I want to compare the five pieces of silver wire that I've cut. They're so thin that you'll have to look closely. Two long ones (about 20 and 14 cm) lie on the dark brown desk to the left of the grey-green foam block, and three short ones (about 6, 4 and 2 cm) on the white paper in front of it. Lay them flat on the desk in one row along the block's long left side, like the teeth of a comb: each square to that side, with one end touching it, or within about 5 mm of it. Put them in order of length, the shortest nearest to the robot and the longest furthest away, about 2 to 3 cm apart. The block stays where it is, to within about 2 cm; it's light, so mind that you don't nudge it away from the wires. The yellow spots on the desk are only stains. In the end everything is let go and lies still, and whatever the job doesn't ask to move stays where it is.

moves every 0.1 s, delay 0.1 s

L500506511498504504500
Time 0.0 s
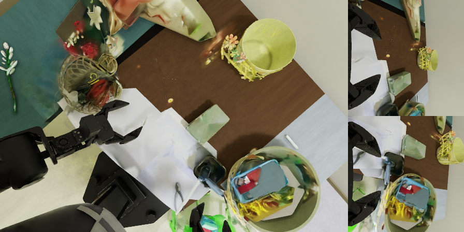C586 R537663181534582546578503437092e464611097 L469663265570558541551498414093e357593200

L500512523496508508500
L505517544496512513466
L508524554495516517466e522537593
L511526563497517518460e531526606
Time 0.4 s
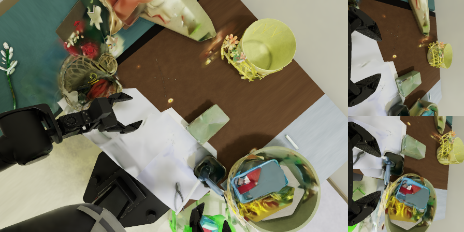C586 R537663181534582546578503437092e464611097 L470674275563575521536496407073e362601220

L511529563498517518460
L513533557498517519460
L513536554498517520472
L513535549500515519485
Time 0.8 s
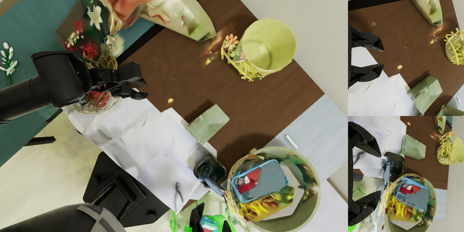C586 R537663181534582546578503437092e464611097 L474688297544590504513498401024e379604257

L511533544501514518495
L511526529500510513500
L510519522501506508500
L507510509500503503500
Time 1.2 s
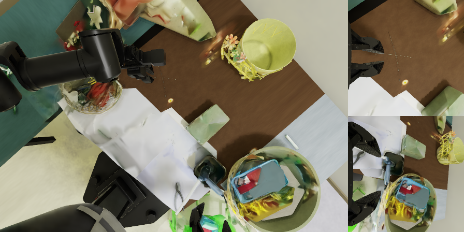C586 R537663181534582546578503437092e464611097 L478699310526597499498500400020e397601274

L503503502
hold
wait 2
L503502500
L505504500
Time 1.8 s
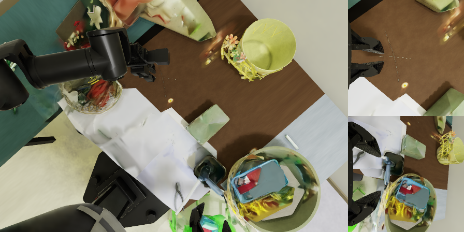C586 R537663181534582546578503437092e464611097 L479700311525597499498500400020e401601275

L507505500
L507505500
L506505500
L506505499
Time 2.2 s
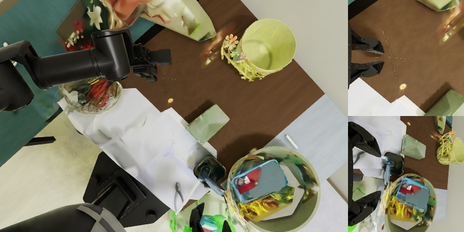C586 R537663181534582546578503437092e464611097 L481702311526597499498500400020e403602274

L505504500
L503503500
L501503500
L500504499
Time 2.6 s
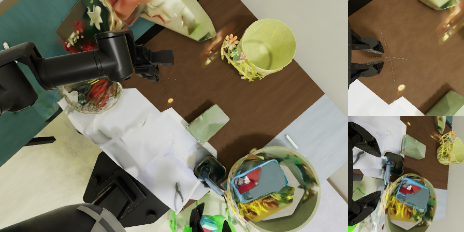C586 R537663181534582546578503437092e464611097 L482703311526597499498500400020e405603274

L501504499
L500505500
L500505500
L500504500
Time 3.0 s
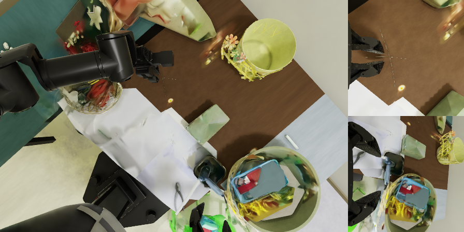C586 R537663181534582546578503437092e464611097 L482705311526597499498499400020e405604274

L501504500
L501504500
L501504500
L501503501
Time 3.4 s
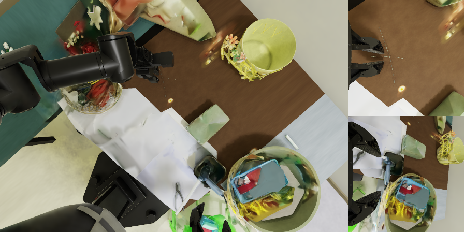C586 R537663181534582546578503437092e464611097 L482706311526597499497499400020e406604273

L500504501
L500504500
L500504500
L501504500
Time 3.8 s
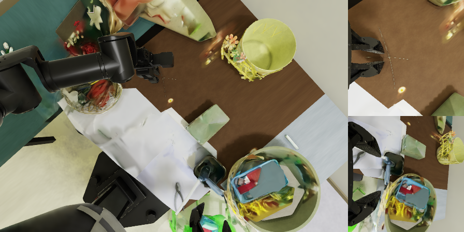C586 R537663181534582546578503437092e464611097 L482708311526597499497499400020e406604273

L500504500
L501504500
L500504500
L500505499
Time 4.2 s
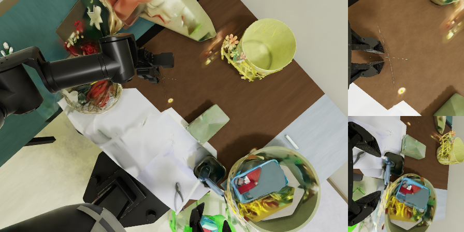C586 R537663181534582546578503437092e464611097 L482709311526597499497500400020e407605273

L500500500
L500500500
hold
hold
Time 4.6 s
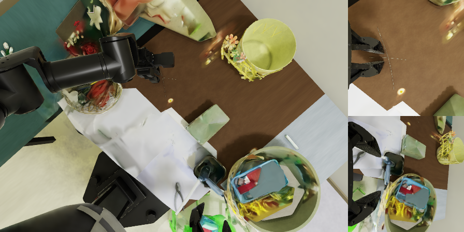C586 R537663181534582546578503437092e464611097 L483709312526597499497500400020e408605273

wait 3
L500501499
L500501499500500499480
L500501500500500499480
L499501499500500500487
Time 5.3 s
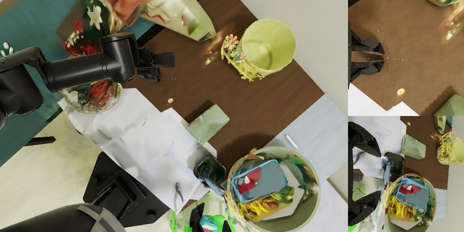C586 R537663181534582546578503437092e464611097 L483709312526596499497500400001e408605273

hold
hold
hold
L507493495500504500499
L515485490500509500499
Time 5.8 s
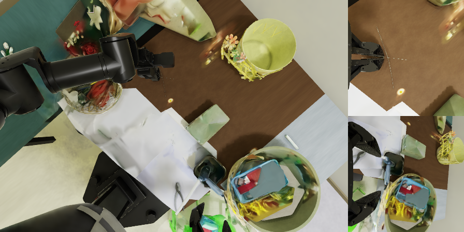C586 R537663181534582546578503437092e464611097 L483709310526597498496499400001e409604273

L536483483501520499499
L550486478501529499499
L557494471501533499499
L557498471501533500499
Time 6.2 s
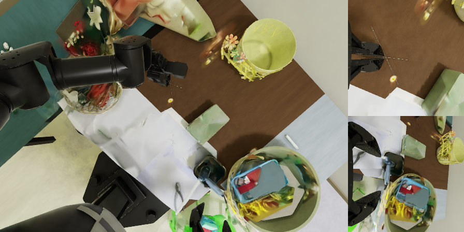C586 R537663181534582546578503437092e464611097 L500704301524596489460500408001e418602275

L552502473501531500499
L549503477501529499499
L534506484501521500499
L525507490501514500499
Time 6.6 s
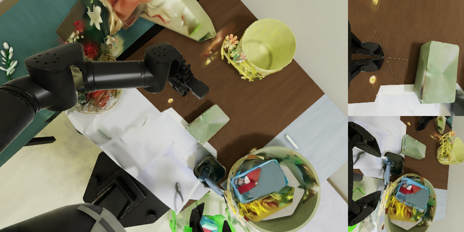C586 R537663181534582546578503437092e464611097 L518706290519596480427500431001e435601273

L512504497501507500499
L505499501
L502498503
L502498503
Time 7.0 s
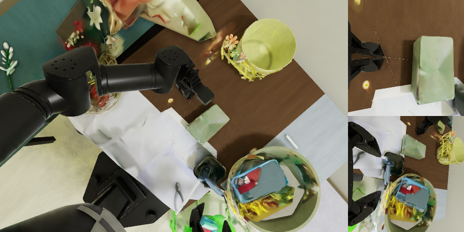C586 R537663181534582546578503437092e464611097 L521708288517596480424500436001e442600271

L502498503
L503497502
L502498501
hold
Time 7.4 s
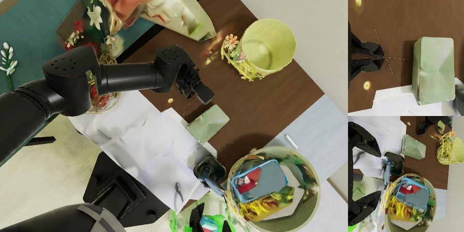C586 R537663181534582546578503437092e464611097 L521707289517596480423500436001e442600271

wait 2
L502500498
L504502496500499500499
L505502494
L505503494500499501499
L504503495
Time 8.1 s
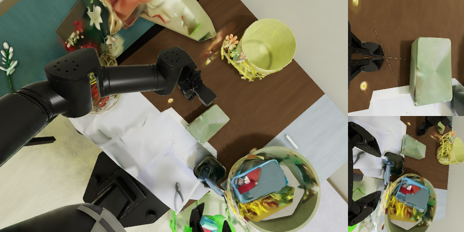C586 R537663181534582546578503437092e464611097 L523708287517597480424500435001e443600270

L503502497
hold
hold
hold
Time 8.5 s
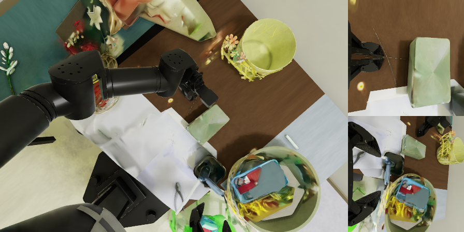C586 R537663181534582546578503437092e464611097 L523708286517597480424500435001e445601269

hold
hold
hold
hold
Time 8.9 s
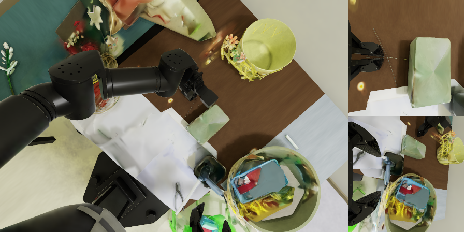C586 R537663181534582546578503437092e464611097 L523708286516597480424500435001e445601269

hold
hold
hold
L500500500500499500514
L500500500500499500514
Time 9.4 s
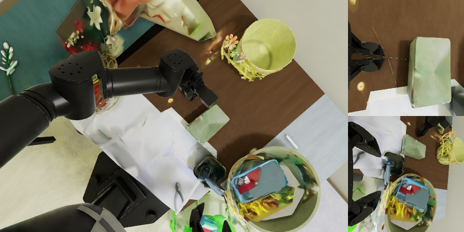C586 R537663181534582546578503437092e464611097 L523708286517597481424500435003e445601269

L500500499500500500512
L499500499500500500505
hold
hold
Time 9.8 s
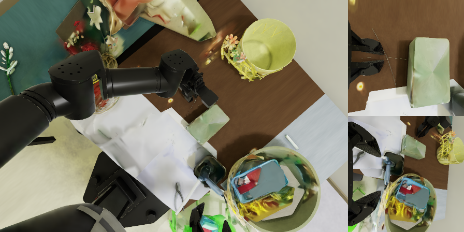C586 R537663181534582546578503437092e464611097 L524708286517597480424500435014e445601269

hold
hold
L493492505501502500500
L486483509501504501500
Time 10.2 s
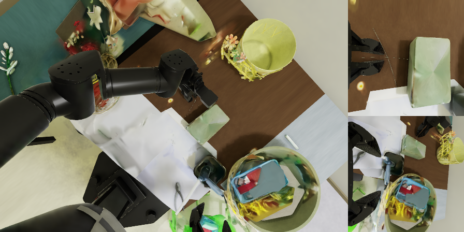C586 R537663181534582546578503437092e464611097 L523707286517597481424500435014e442600271

L469482520503511502500
L457485528505517503500
L447491535507518504505
L447494535507518504505
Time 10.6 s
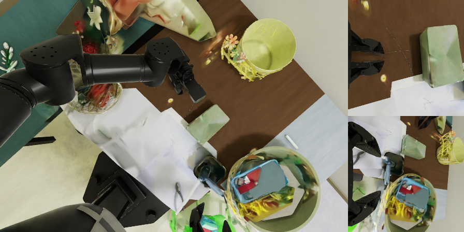C586 R537663181534582546578503437092e464611097 L507701297510598484412501452015e430596279

L451498531506518503500
L455501529506516503500
L467506521504511502500
L478509514503508501500
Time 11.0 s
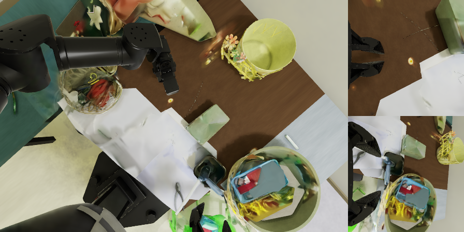C586 R537663181534582546578503437092e464611097 L490702308503600491404500473019e421592284

L490506507502504501500
L496502503
hold
hold
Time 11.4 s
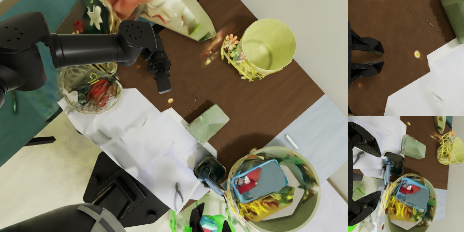C586 R537663181534582546578503437092e464611097 L487703310502600492403500476019e420592284

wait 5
L505493497499495500500
L510487495499489499500
L516488492498480498500
L515493490497472498500
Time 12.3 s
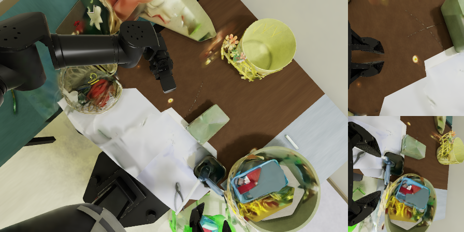C586 R537663181534582546578503437092e464611097 L490700309504600492408500460019e419593283

L518496487496470498500
L520497485496470497500
L522497486497469496500
L521498486497469496500
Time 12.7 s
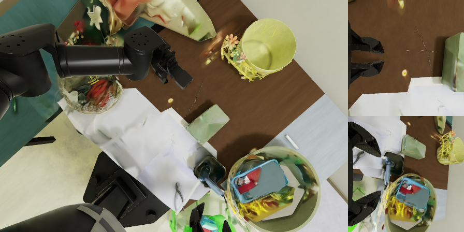C586 R537663181534582546578503437092e464611097 L497698305511599491435500424019e421597280

L522499485497470496500
L521499486498470496500
L521499486498469496500
L521500486498469496500
